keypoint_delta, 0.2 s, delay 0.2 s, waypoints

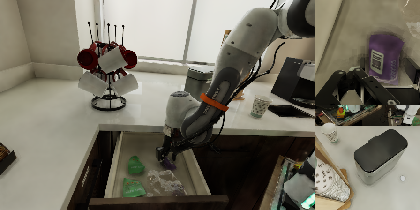R 108 540 533, 0 100 0, -86 0 -51, 66. Camera 394, 5 43 90, 99 -11 0

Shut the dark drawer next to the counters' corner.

R502449491494500497502499502
